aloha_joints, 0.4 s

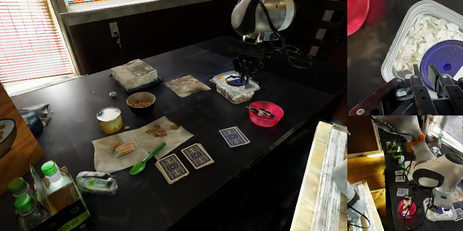R joints -8 17 -26 -137 13 152 52, 414 -290 87, 0 0 -100, 100 -9 0, 18. Camera 209 495 486, 48 -64 -60, -82 -58 -3
[-0.133, 0.302, -0.452, -2.384, 0.225, 2.654, 0.904, 0.21]

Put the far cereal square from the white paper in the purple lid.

[-0.086, 0.215, -0.490, -2.391, 0.148, 2.584, 0.967, 0.20]
